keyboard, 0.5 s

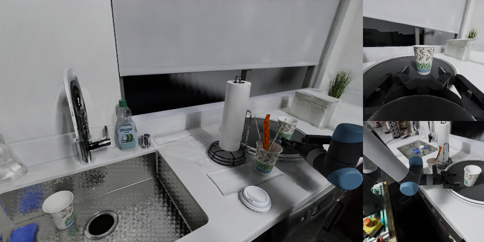R 524 388 696, 4 10 99, 100 0 -4, 85. Camera 459, 1 41 91, 100 -4 0

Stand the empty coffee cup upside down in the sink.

> w6
